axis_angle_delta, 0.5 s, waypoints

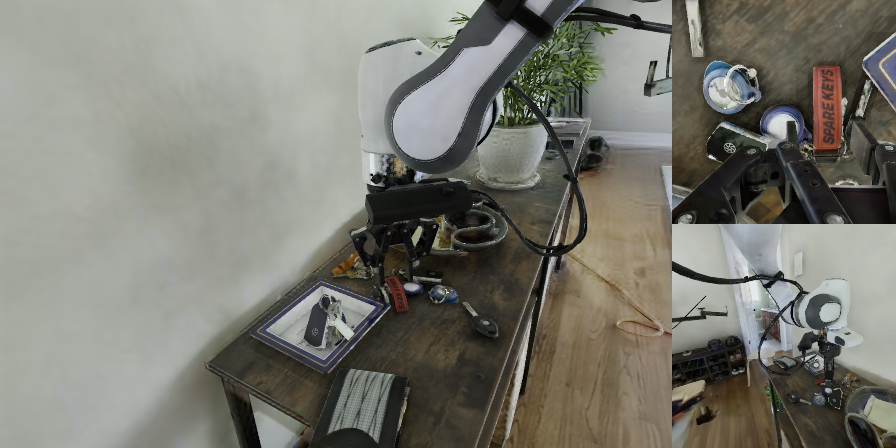R 624 -33 40, 0 -1 -100, 72 70 -1, 43. Camera 380 452 396, 53 -73 -43, -83 -56 -8

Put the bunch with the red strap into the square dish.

position: 0.4 0.2 -1.1; rotation: 0.43 -0.02 0.90 1.4; gripper: 4.3
